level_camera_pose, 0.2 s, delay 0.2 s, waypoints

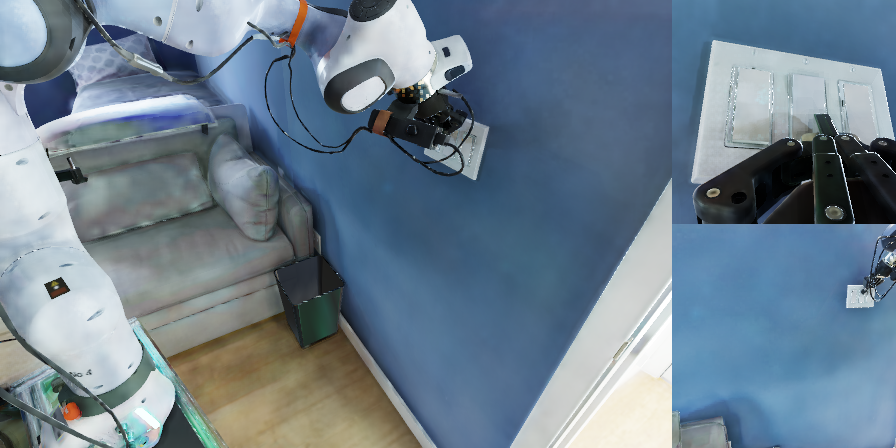R 231 239 701, 53 69 49, -67 0 74, 0. Camera 658, -1 56 83, 100 2 0
R558560425553569549433500574000

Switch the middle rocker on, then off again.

R562561427552571548432500573000
